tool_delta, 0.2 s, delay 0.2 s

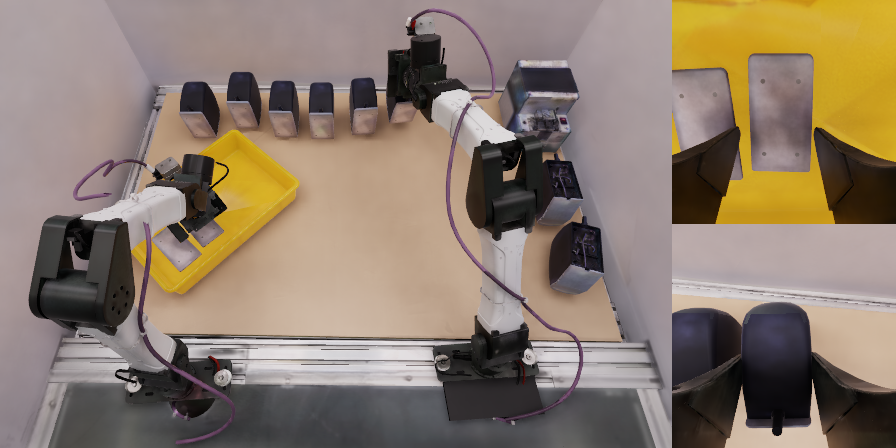R 162 680 757, -8 44 89, 100 -1 9, 61. L -334 812 445, -42 81 40, 71 2 70, 69. Camera 842, -1 88 47, 100 1 0

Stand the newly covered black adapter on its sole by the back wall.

R478503516501500500479 L500504503498498501499
